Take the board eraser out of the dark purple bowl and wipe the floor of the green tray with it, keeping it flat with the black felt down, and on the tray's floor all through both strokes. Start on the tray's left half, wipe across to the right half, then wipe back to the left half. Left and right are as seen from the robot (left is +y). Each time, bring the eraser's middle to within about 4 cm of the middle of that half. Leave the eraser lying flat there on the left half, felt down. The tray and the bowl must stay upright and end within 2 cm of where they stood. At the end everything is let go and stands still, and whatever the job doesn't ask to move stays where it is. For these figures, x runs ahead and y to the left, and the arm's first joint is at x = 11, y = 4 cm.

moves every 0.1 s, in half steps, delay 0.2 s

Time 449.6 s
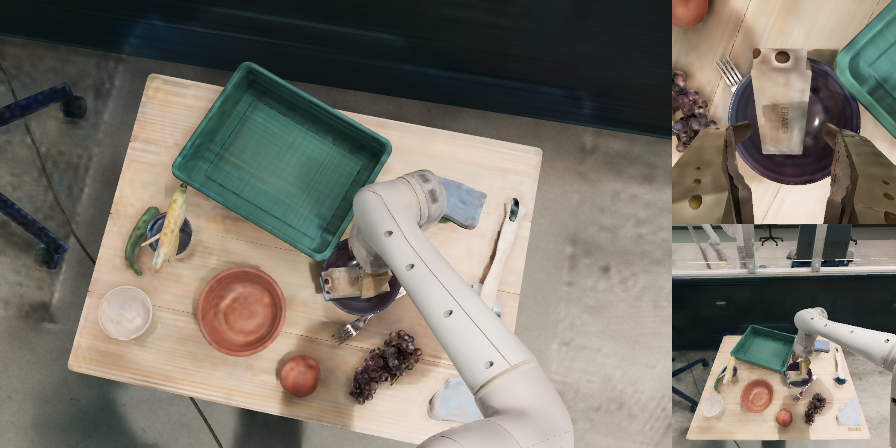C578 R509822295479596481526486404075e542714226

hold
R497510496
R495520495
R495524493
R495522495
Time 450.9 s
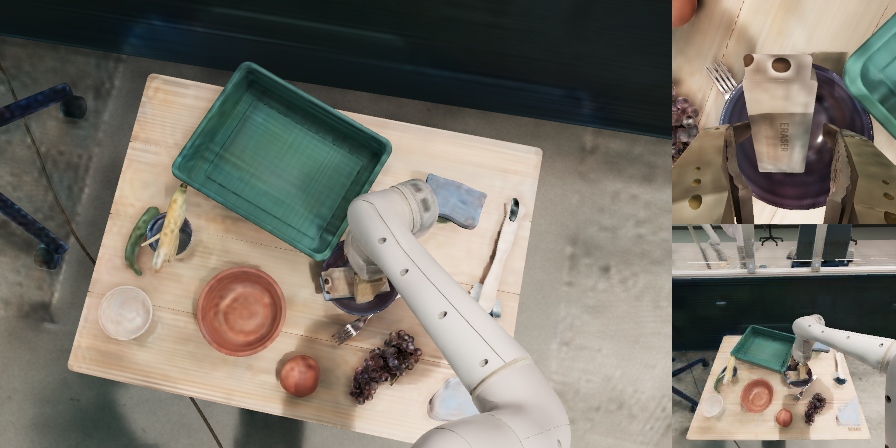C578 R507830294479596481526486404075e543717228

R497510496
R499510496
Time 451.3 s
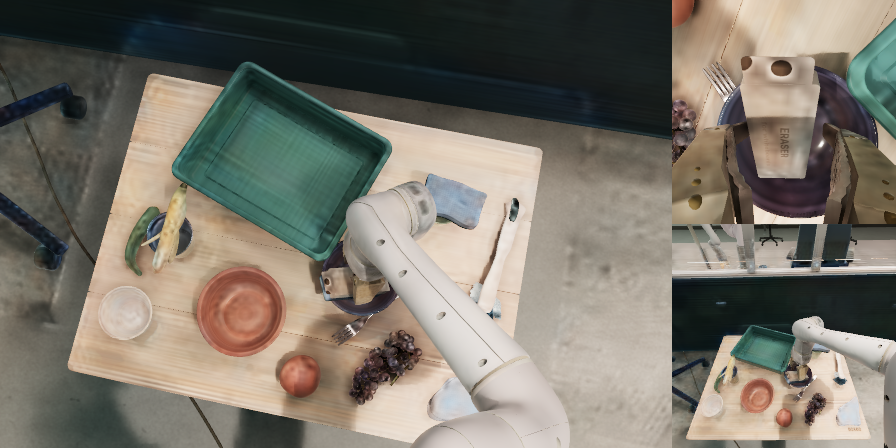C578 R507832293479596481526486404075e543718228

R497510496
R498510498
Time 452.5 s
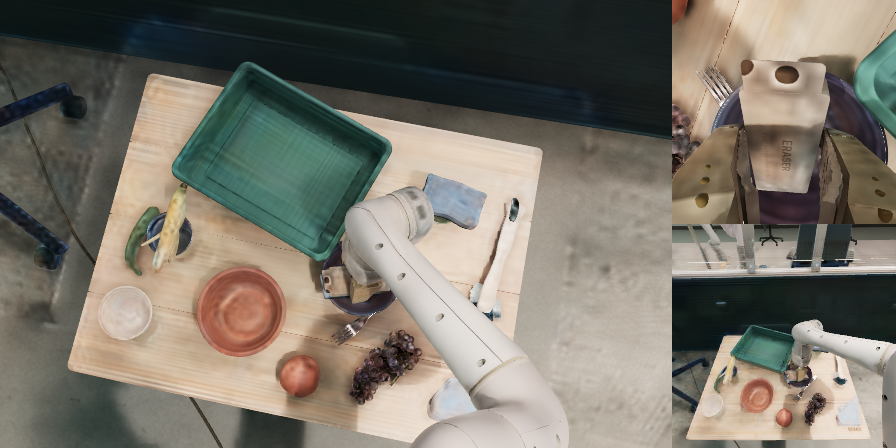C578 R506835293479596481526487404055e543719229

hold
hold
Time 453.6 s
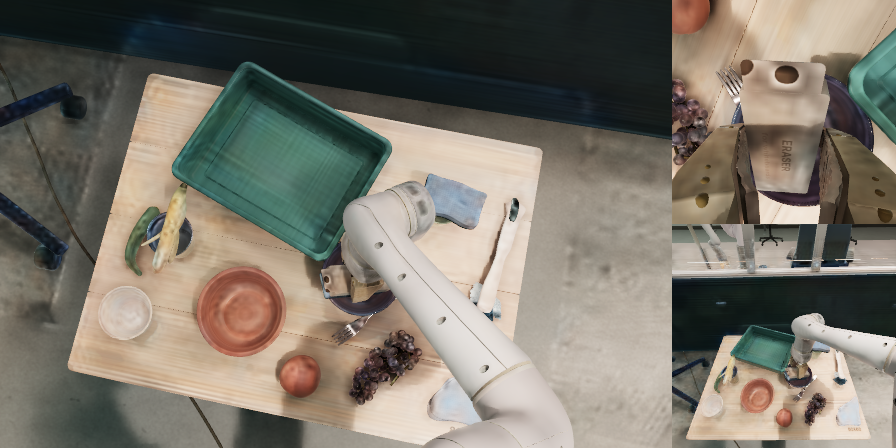C578 R506824292481596481529487405055e542712225

R455416560516472489490
R455452554513480493490
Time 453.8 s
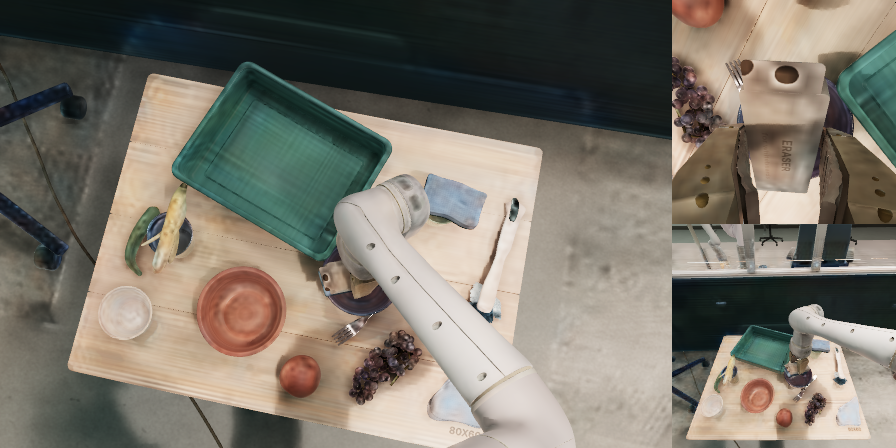C578 R506814294486598484537491408055e540707223

R472480534507488497490
R481494526506492497490
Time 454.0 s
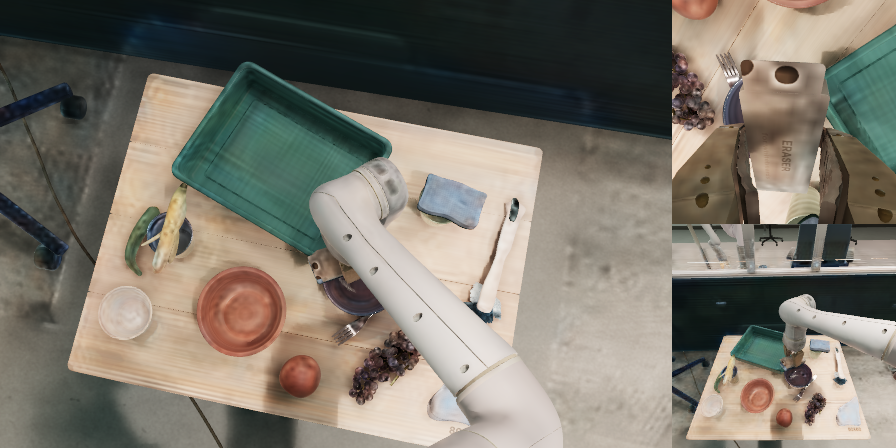C578 R501807299490599488546494411055e536704225

R481496526506494497490
R481496526506492497490
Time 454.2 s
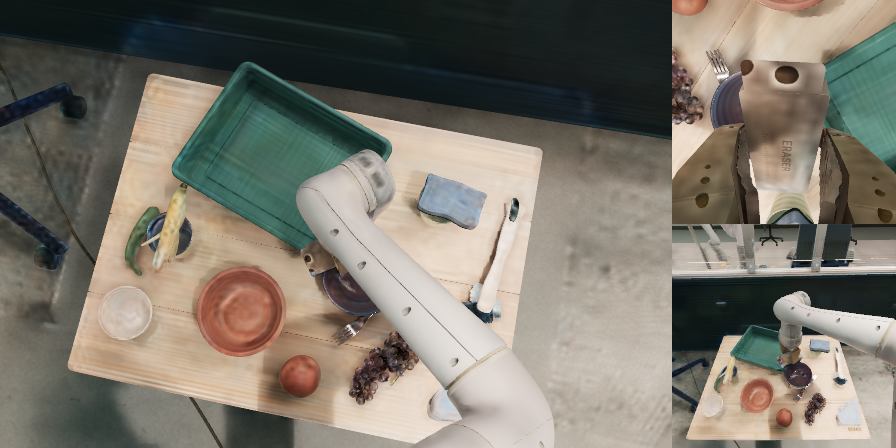C578 R499806302492599490549495413055e534703227

R481496526504492497490
R479496527504492497490
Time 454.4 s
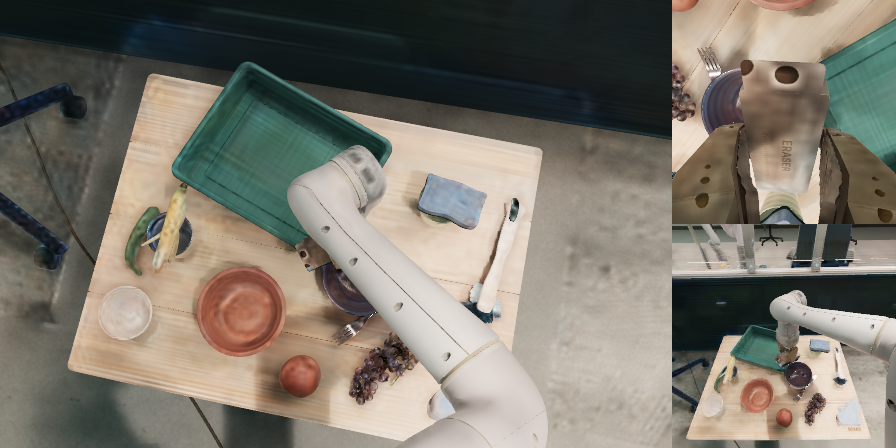C578 R497806305494599492551496414055e533703228

R484498521504494497490e478492514
R486498521504494497490e478492514
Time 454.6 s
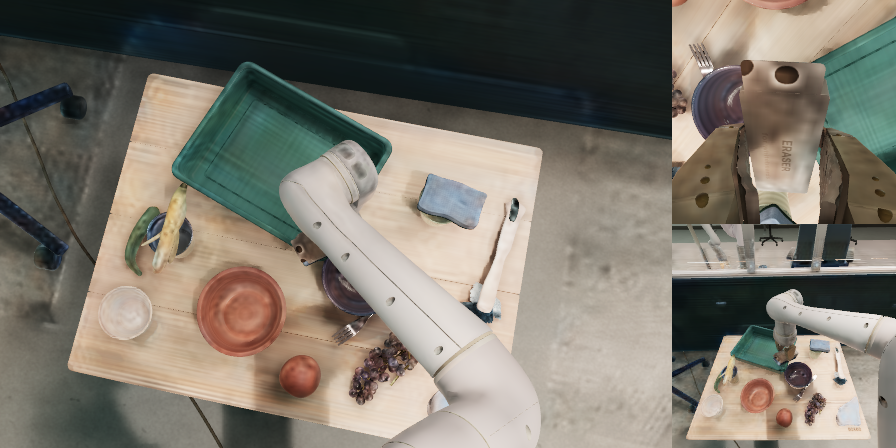C578 R495806307495600493553497416055e531704230

R484496521506494497490
R479498527506492497490
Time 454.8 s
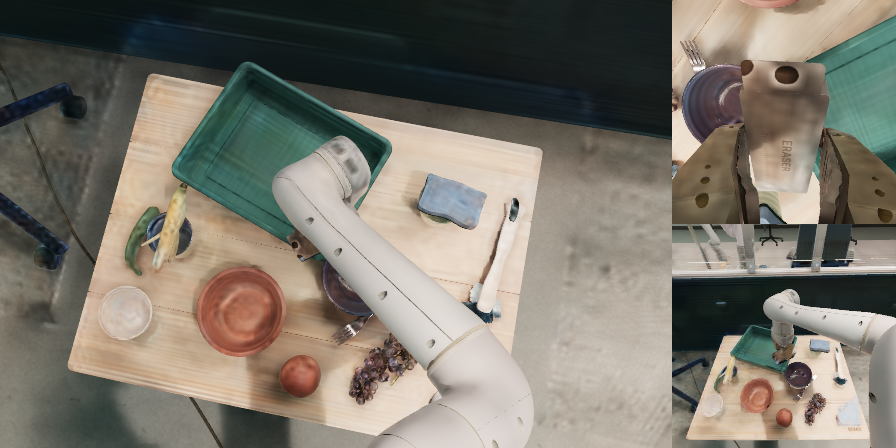C578 R494807309496600493555497417055e529704232

R481498526506492497490
R481500526504492497490
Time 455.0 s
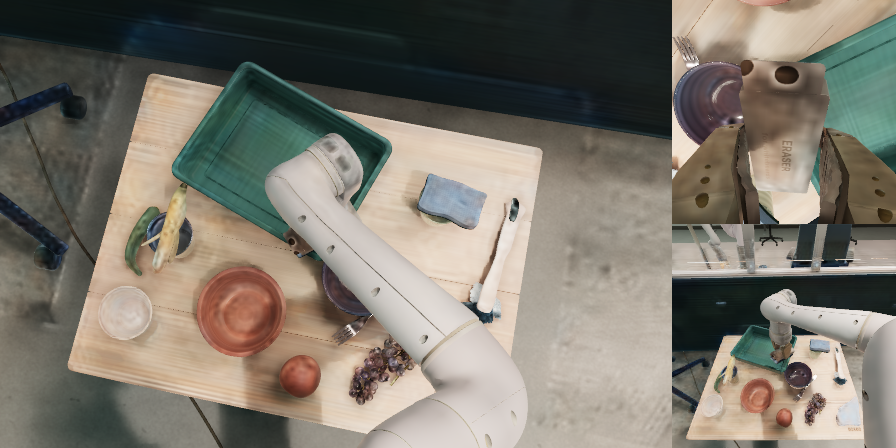C578 R492807311497600495557498418055e527703233

R481500526504494497490
R481500526506494497490
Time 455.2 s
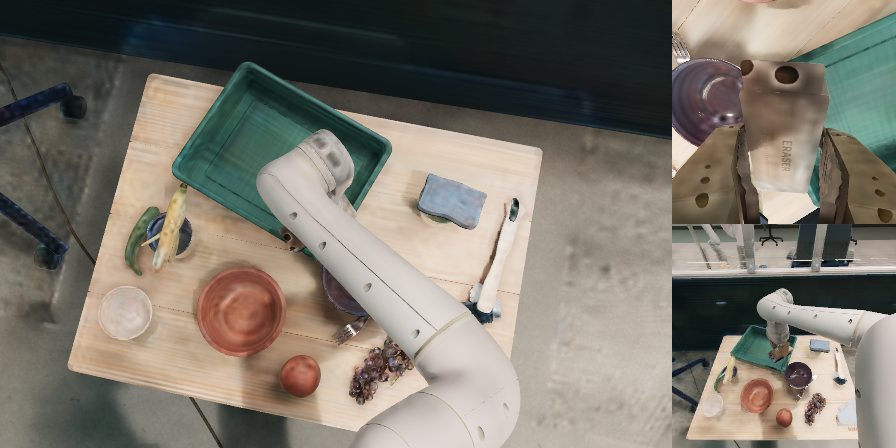C578 R490808314498600497560498420055e526704235

R483500520504494497490
R484500521504494497490
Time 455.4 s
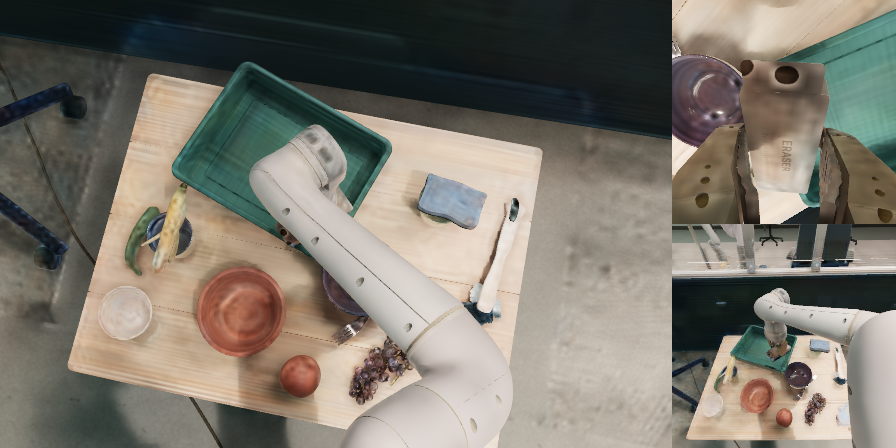C578 R488808316500600498561499421055e524705237

R484500523504492497490
R481500526506492497490
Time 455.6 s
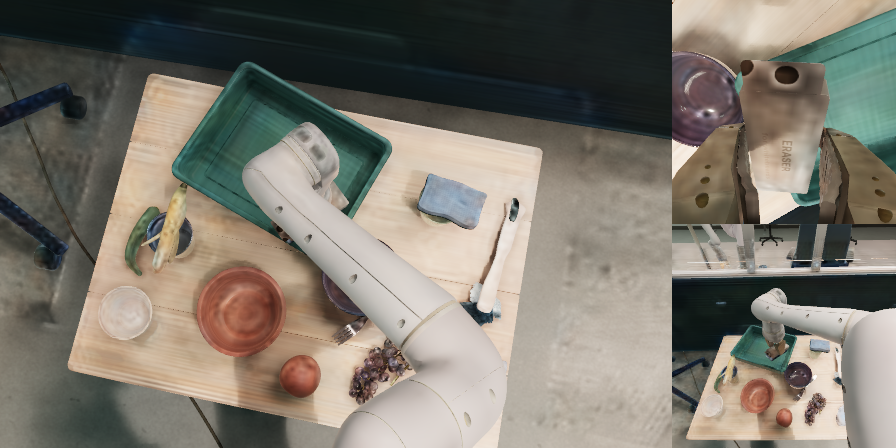C578 R487809318501600499563499423055e522705238

R481500526506494497490
R478500525504492499490
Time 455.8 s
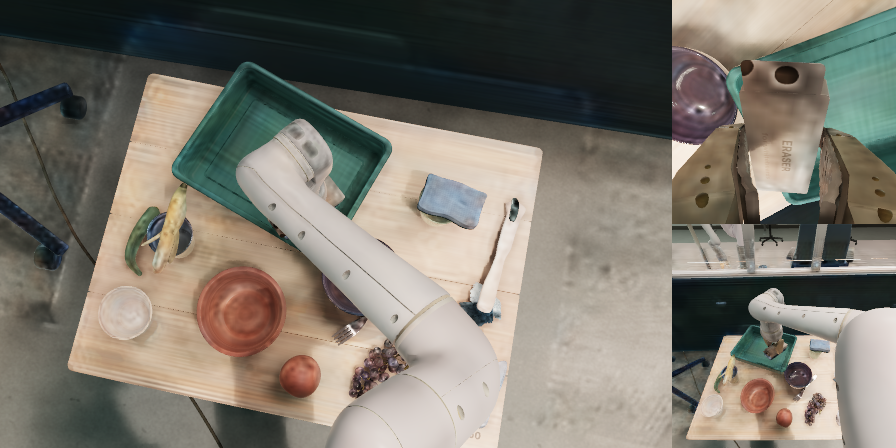C578 R485809320502600501566499424055e521706240

R481500526504492499490
R481500526506494497490
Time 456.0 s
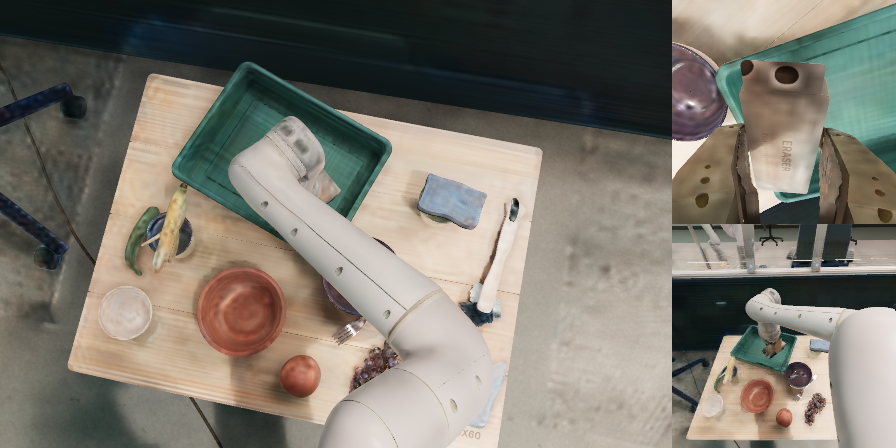C578 R483809322503600502567500426055e519706241

R484500521506494497490
R482500522504494497490
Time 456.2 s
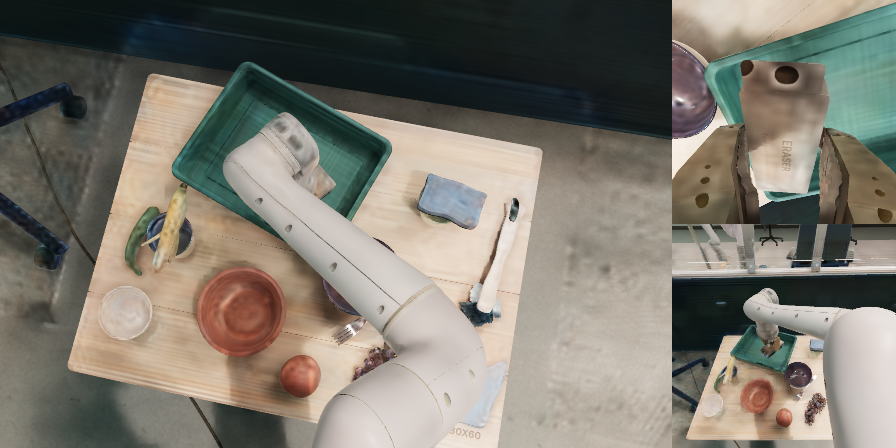C578 R482810325503600504569500428055e518707243

R485500525504494497490
R480500524504492497490
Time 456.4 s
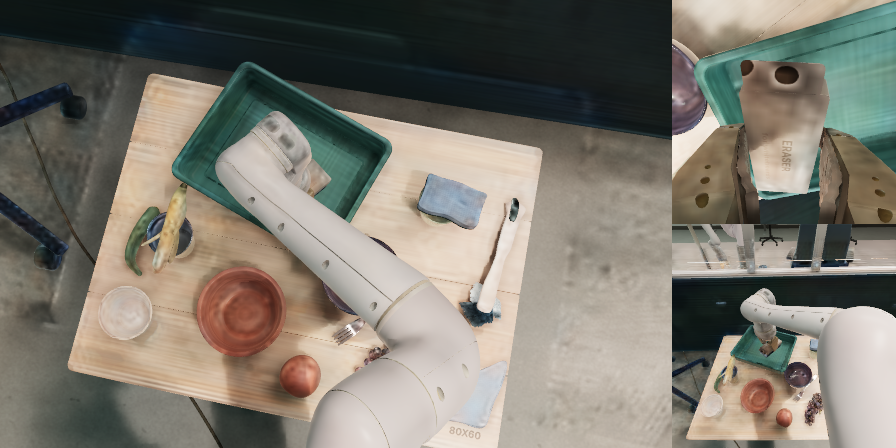C578 R480810327504600505571501430055e516707244

R480500524506492497490
R481500526506492497490
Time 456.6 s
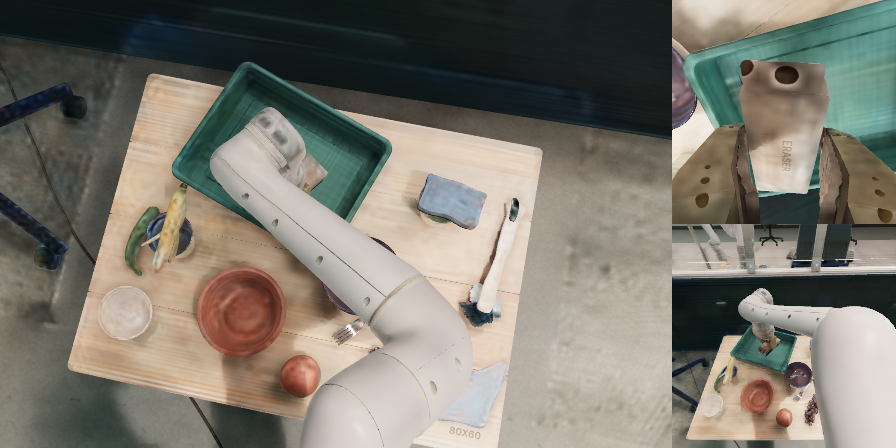C578 R478811329505600506573501431055e514708245

R481500526504492497490
R481500526504494499490
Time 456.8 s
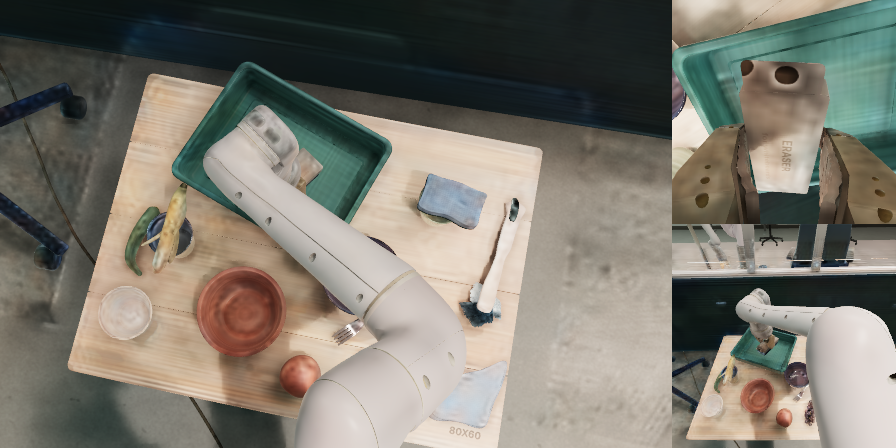C578 R476811331506599508575501434055e513709247

R484500521504496499490
R484502521506494497490
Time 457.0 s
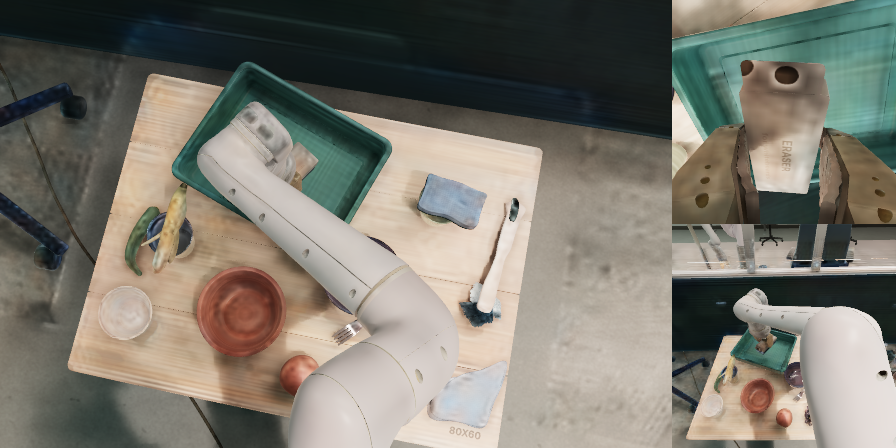C578 R475812334507599510577501436055e511710248

R482504524506492497490
R480504524504492497490
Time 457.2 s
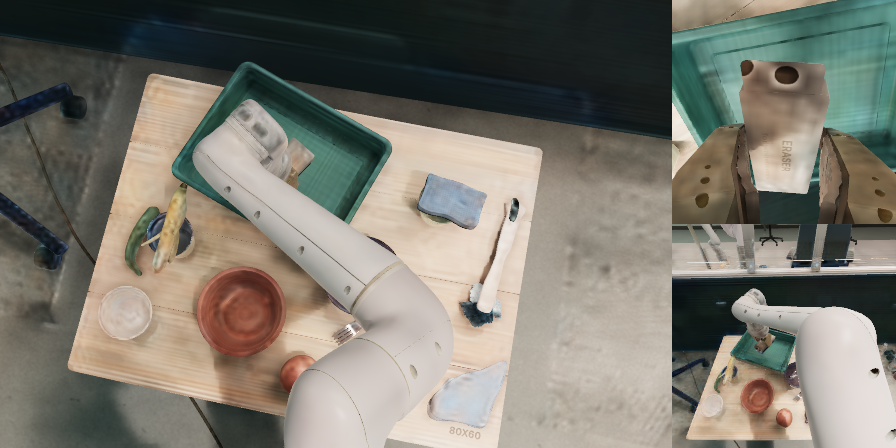C578 R473812336507599511578501437055e509710249

R482504524504494497490
R480504524506494497490
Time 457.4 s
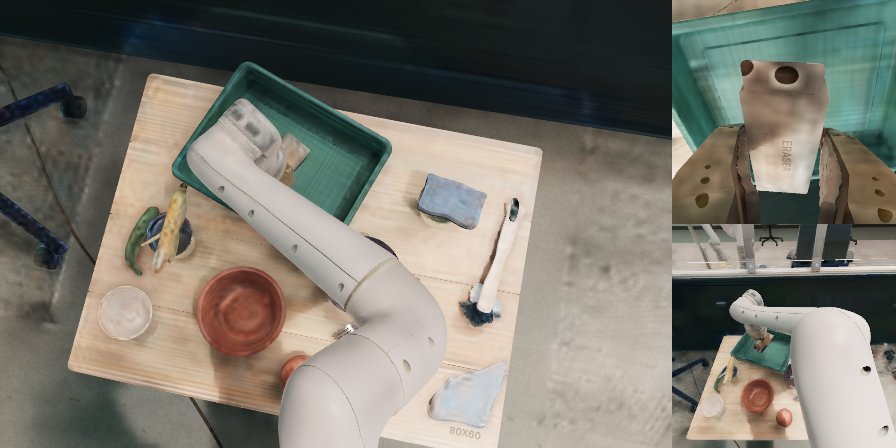C578 R471813338508599513580501440055e508711250

R480506524506492497490
R480504524504492497490
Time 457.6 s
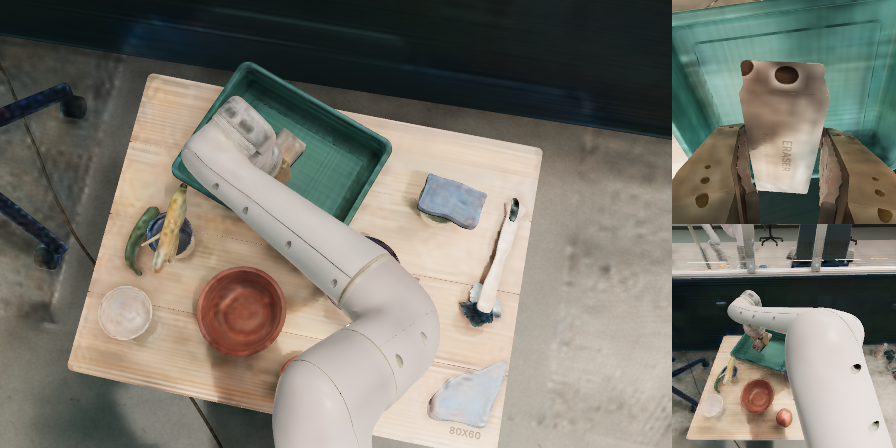C578 R470814340509599514581501441055e506712252

R484502521504494499490
R486506521504494499490
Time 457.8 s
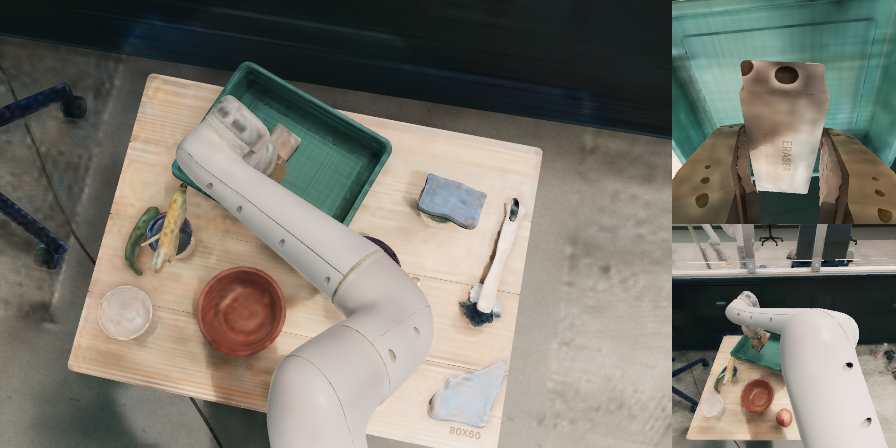C578 R468815342510598516583501444055e504713253

R486510521504494497490
R484512521506494497490
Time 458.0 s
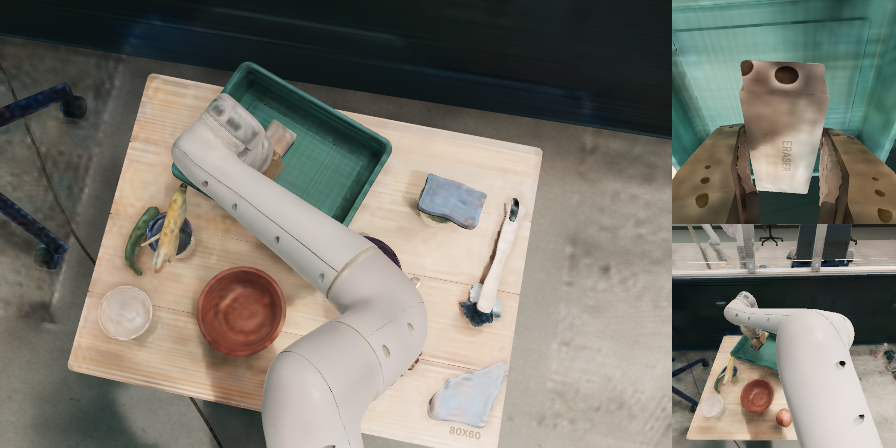C578 R466816344510598518584501446055e503714254

R482512522506492497490
R483512520504492497490
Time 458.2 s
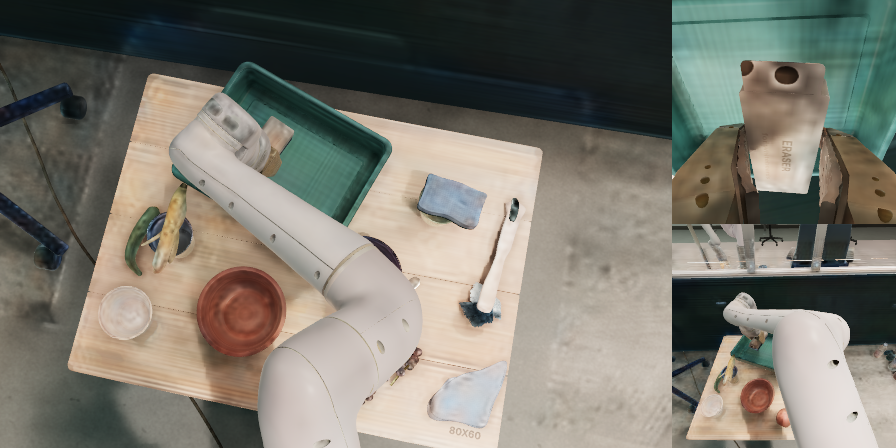C578 R465818346510598519585501448055e501715255

R484514521504492497490
R484512521506492497490
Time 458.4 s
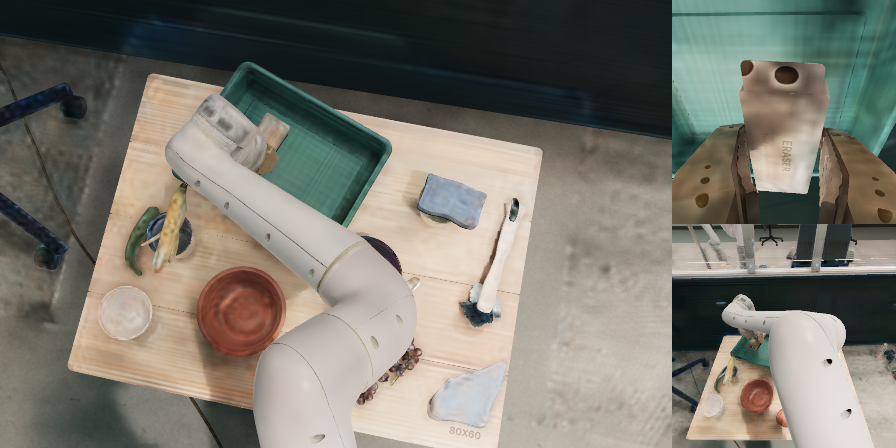C578 R464819348511597521587501450055e500717256

R487508517504496497490
R489512514504496499490
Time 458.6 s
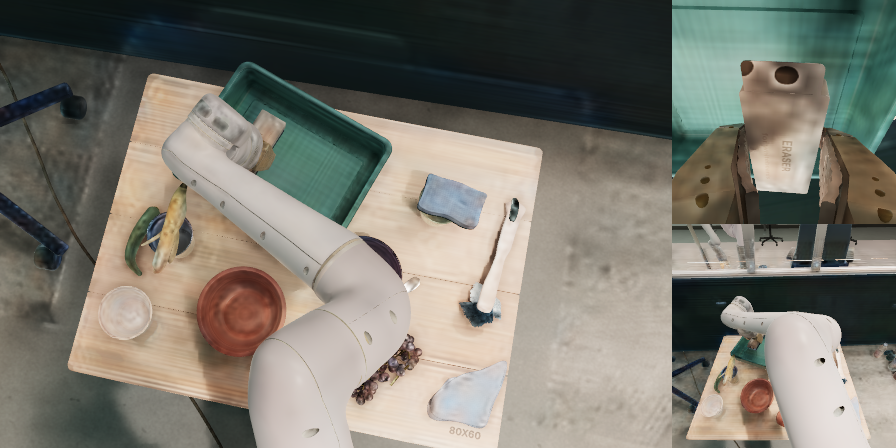C578 R462821350511597523588501453055e498718258

R491518514504496499490
R490522512502496498490
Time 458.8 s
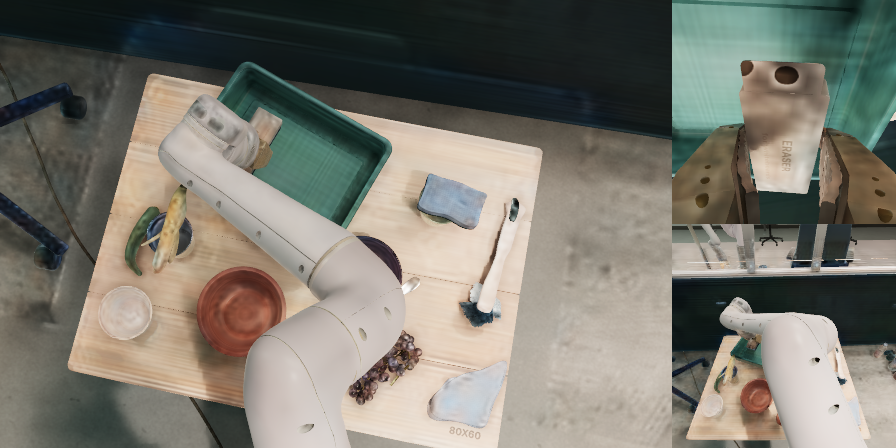C578 R461823351512596524589501454055e497719259

R488522512502494498490
R489520516504494497490
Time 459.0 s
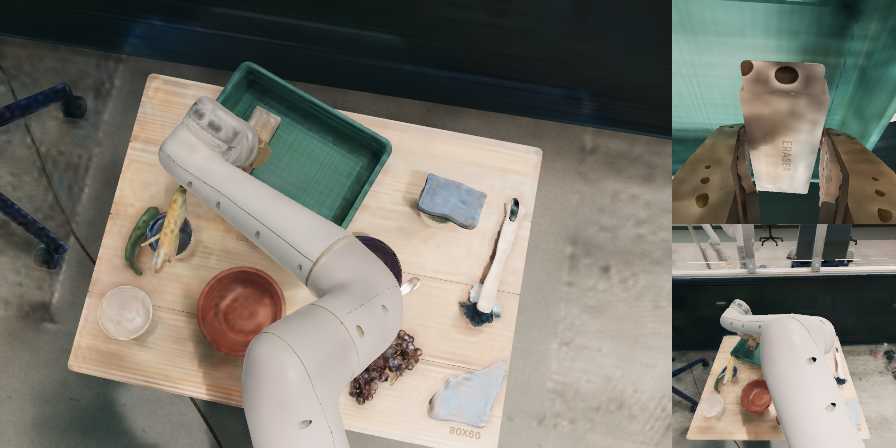C578 R460825352512596525590501456055e496720259

R491520516
R489520514504496499490
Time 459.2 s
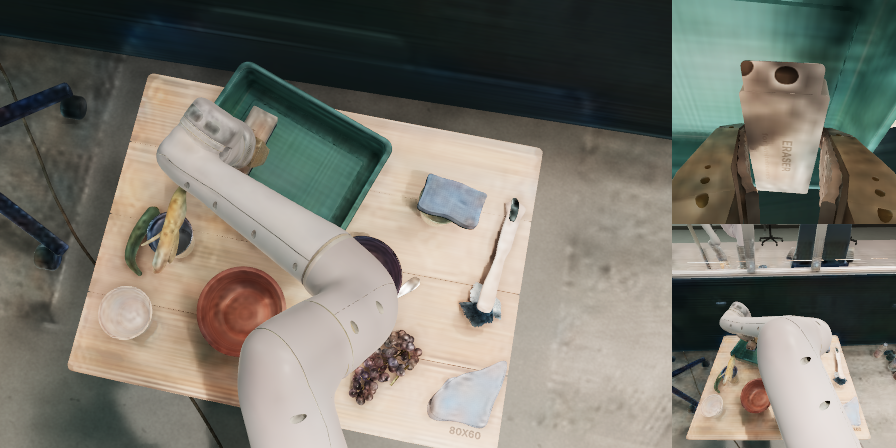C578 R459828354512596526591500458055e495722261

R492514512
R497514505
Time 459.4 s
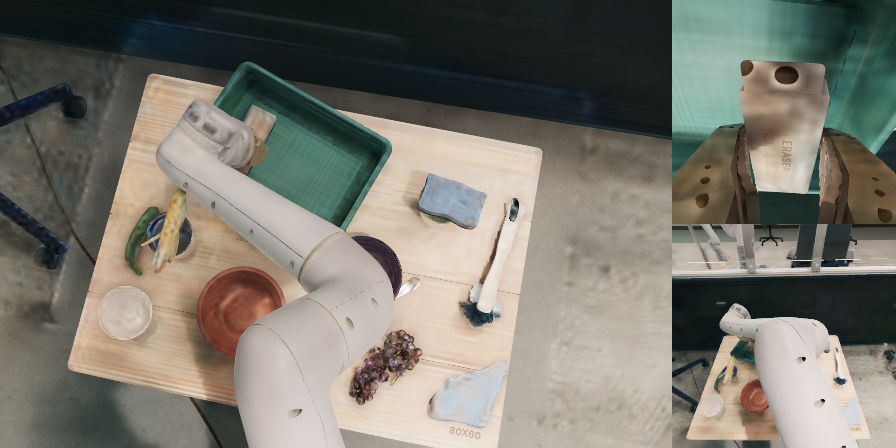C578 R458830355512595527591500459055e493724261

R497516505
R497516507
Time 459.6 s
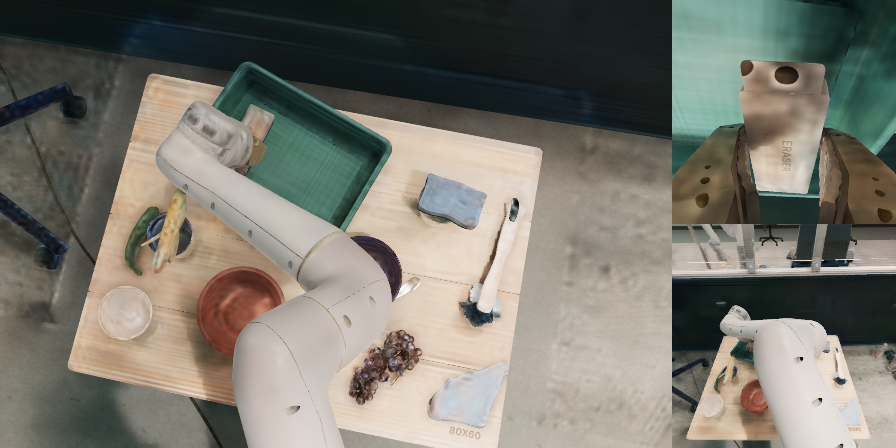C578 R457832356512595528592500460055e493725262

R497514507
R497512507
